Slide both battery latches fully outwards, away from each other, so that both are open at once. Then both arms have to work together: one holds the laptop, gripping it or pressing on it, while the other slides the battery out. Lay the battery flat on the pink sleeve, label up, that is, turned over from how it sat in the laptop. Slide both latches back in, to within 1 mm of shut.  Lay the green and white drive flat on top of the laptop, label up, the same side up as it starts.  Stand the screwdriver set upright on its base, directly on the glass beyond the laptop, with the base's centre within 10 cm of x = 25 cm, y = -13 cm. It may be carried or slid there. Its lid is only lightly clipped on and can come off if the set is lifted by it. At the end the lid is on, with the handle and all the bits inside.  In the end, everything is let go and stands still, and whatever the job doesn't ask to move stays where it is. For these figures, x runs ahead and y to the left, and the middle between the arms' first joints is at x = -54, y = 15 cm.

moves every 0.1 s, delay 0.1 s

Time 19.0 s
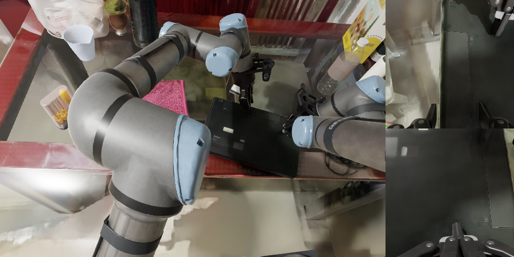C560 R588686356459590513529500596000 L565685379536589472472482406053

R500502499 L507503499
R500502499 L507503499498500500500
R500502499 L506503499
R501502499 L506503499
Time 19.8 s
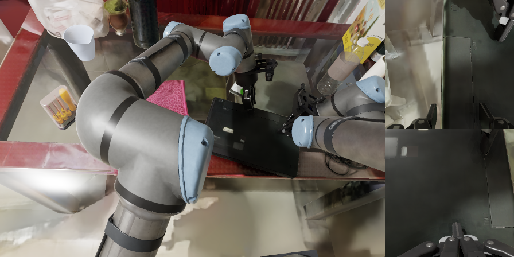C560 R588686356459590513530500596000 L568686379536589471472480406053

R500502499 L502504499499500501500
R500502499 L502505499
R500502499 L502504499
R501502499 L501504499
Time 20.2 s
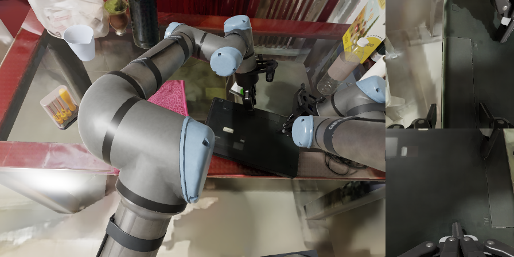C560 R588686356459590513530500596000 L568686379535589470472480406053

R500502499 L501504499
R501502499 L500504499
R500502499 L500504499
R500502499 L500504500
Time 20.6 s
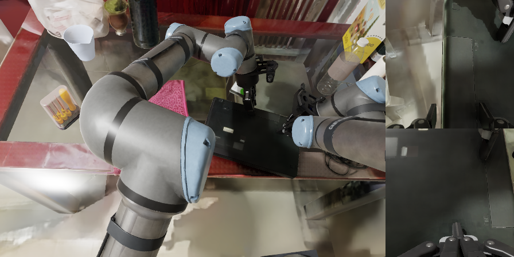C560 R588686356459590513530500596000 L568687379535589470472479406053

R500502499 L500503500
R501502499 L500503499
R501502499 L500502499
R500502499 L500502499
R500502499 L500502499
R500502499 L500502499
R500502499 L500502499
R501502499 L500502499
R501502499 L500502499
R501502499 L500502499
R500502499 L500502499
R500502499 L500502499
R500502499
R500502499 L500501500
R501502499
R501502499 L500501501
R501502499 L500501502
R500502499 L501501503
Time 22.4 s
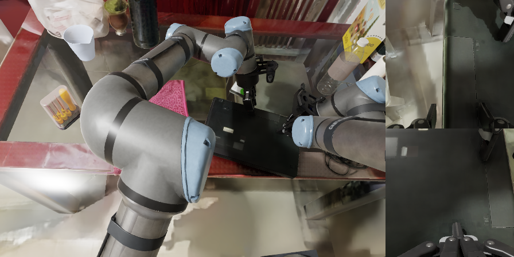C560 R588686356459590513530500596000 L569687379535589470473479406053

R500502499 L501501503
R500502499 L501501503
R500502499 L501501503
R501502499 L501501503
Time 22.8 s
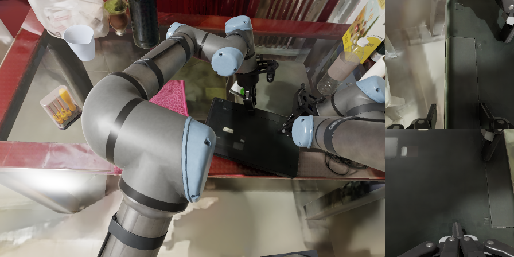C560 R588686356459590513530500596000 L569687380535589470473480406053

R501502499 L500501503
R501502499 L500501503
R500502499 L500501504
R500502499 L500501504502500499500
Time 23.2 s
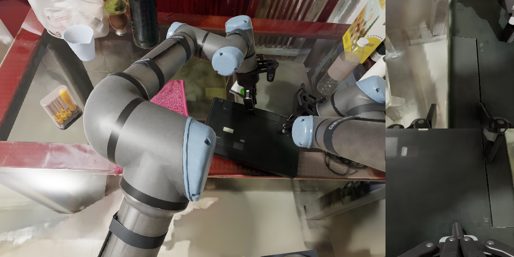C560 R588686356459590513530500596000 L569688380535589470473479406053

R500502499 L500500504
R500502499 L501500504
R500502499 L500500504503500499500
R501502499 L500499503
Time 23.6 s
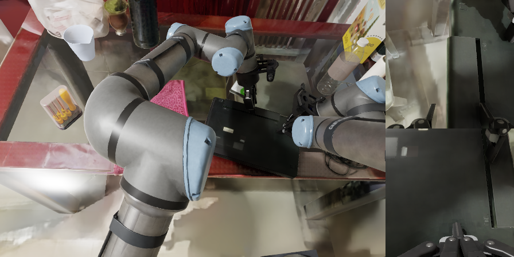C560 R588686356459590513530500596000 L570688381536589471472481406053

R501502499 L500498504503500499492
R501502499 L500498504503500499492
R500502499 L500498503503500499492
R500502499 L500498502
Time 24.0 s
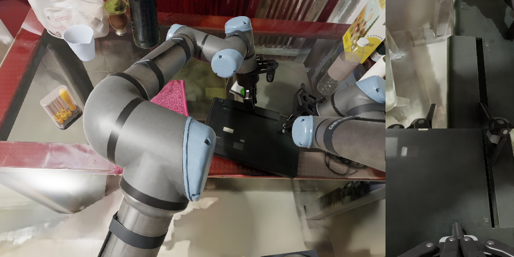C560 R588686356459590513530500596000 L570688382536589473472483405046

R500502499 L500498502
R500502499 L500498501
R500502499 L499498501
R501502499 L499498501
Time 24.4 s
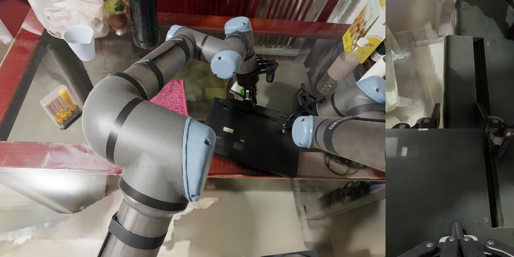C560 R588686356459590513530500596000 L570688382537589474472484405045

R501502499 L499498500
R501502499
R500502499
R500502499
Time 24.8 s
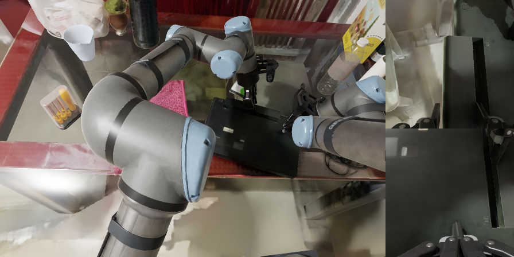C560 R588686356459590513530500596000 L570688382537590475472485405045

R500502499
R500502499
R501502499
R501502499
R501502499
R500502499 L500500500501500500500
R500502499 L500500500504500499500
R500502499 L499500501508500498500
R500502499 L498500501511500497500
R501502499 L497502501511500497500
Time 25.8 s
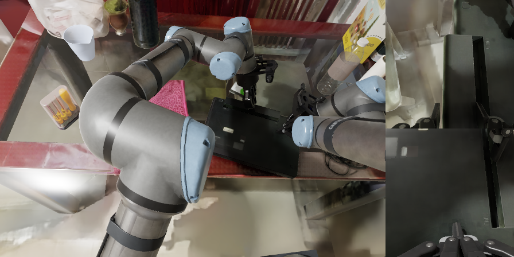C560 R588686356459590513530500596000 L569688383538590478472489405045

R501502499 L496504501510500497500
R501502499 L495506501508500497500
R500502499 L495507501507500498500
R500502499 L495505501505500498500
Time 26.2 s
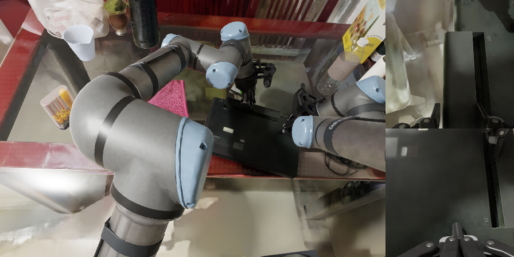C560 R588686356459590513530500596000 L568689383540591485472497404045

R500502499 L496504501503500499500
R500502499 L498502501
R501502499 L499501501
R501502499 L499501501501500500460
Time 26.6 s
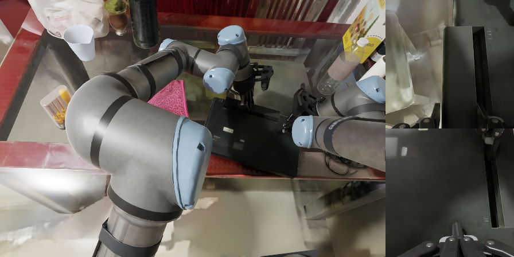C560 R588686356459590513530500596000 L567690383541591488472499404045

R501502499 L500501501500500500460
R500502499 L500501500500500500460
R500502499
R500502499 L500500500500500500460
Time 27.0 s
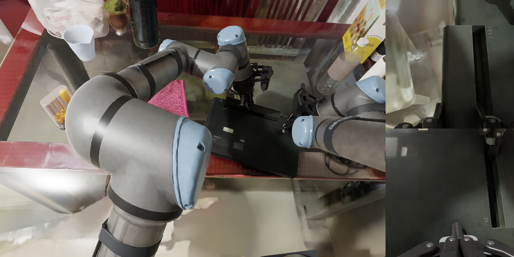C560 R588686356459590513530500596000 L567690383541591488472500404041

R500502499 L500499500500500500460
R501502499 L500496500500500500460
R501502499 L500493500
R501502499 L501488501
R500502499 L501484503
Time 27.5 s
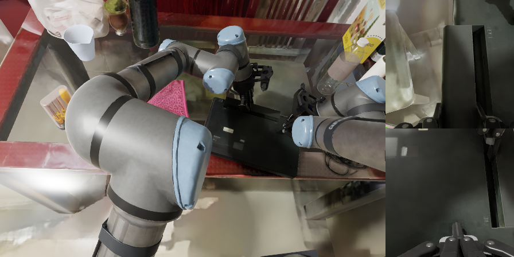C560 R588686356459590513530500596000 L567690383540591488472499404041

R500502499 L502481504
R500502499 L502481505
R500501499 L501483505
R501498499499499499540 L501482505
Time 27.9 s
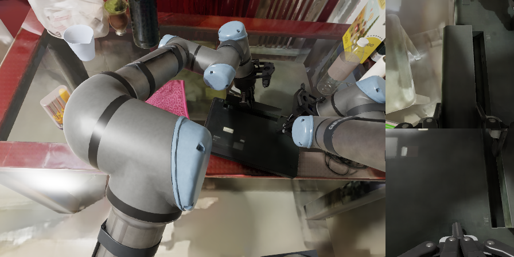C560 R588686356459590513530500596000 L568686384540591488472499404041

R501494499499499499540 L501481505
R501489499499499499540 L502479506
R500484499500499500540 L502478506
R500480500500500500540 L502478506
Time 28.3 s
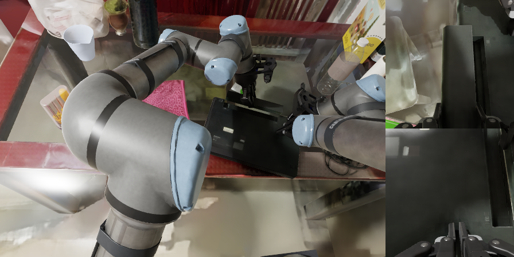C560 R588684355460591512529501596024 L568682385540591488472499404041

R500479500500500500540 L502479506
R500482500500500500530 L502483505
R500486501500500500529 L501488503
R500490501500500500525 L501492502
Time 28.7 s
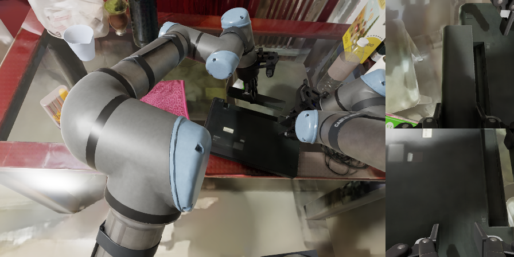C560 R588680355460591512529501596056 L568678386540591488472499404041

R500493501500500500513 L500494501
R500494500 L500496501
R500495500 L500496501
R500497500 L500497501
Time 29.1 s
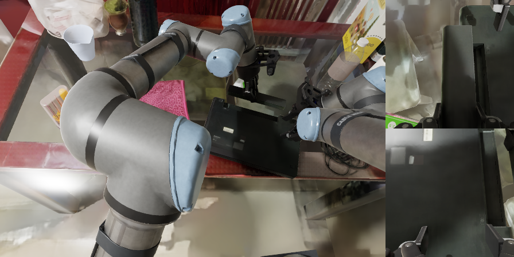C560 R588678355460591511529501596069 L568677386540591488472500404041

R500498500 L501498501
hold
hold
hold
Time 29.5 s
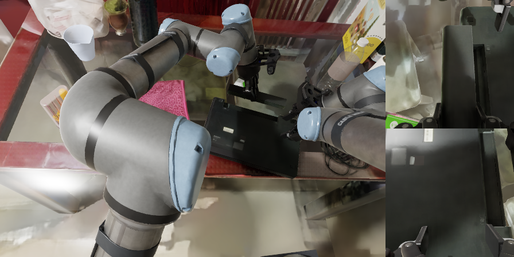C560 R588678355460591512529501596069 L568676387541591488472500404041

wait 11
L497500499499499500490
L489500496495496500490
L477499492489491500490
L462496487481485501490
L448491481473479501490
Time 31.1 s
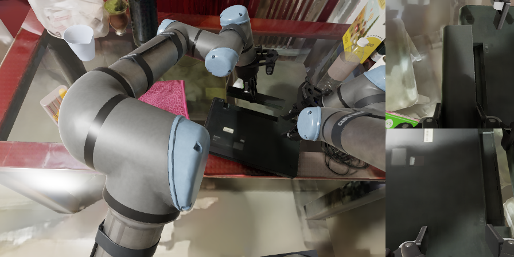C560 R588678355460591512529501596069 L565677385541590484476494403041

L437486474465473502490
L427480468457467502490
L421471463451462502490
L418462459445458503490
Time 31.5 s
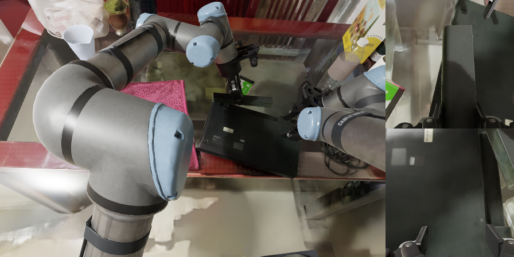C560 R588678355460591512529501596069 L550674378545583468499465406041

L417453457441454503490
L419444457437452503490
L423436460434450503490
L427429465432450503490
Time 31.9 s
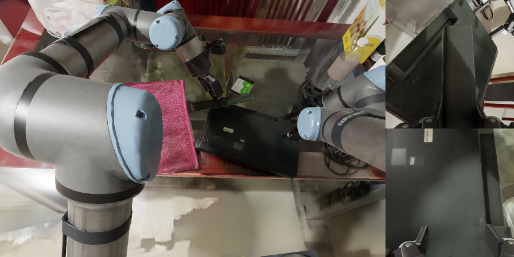C560 R588678355460591512529501596069 L530664368560563451530425441041

L432425471432450502490
L436424478432452502490
L440425485434454501490
L445429492437458500490
